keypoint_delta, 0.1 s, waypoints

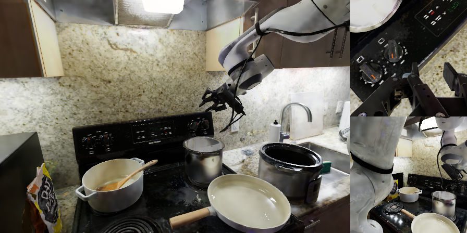R 141 182 863, -64 60 48, -72 -68 -10, 40. Camera 584, -1 25 97, 100 3 0

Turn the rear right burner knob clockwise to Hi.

R499502503501499500500500499
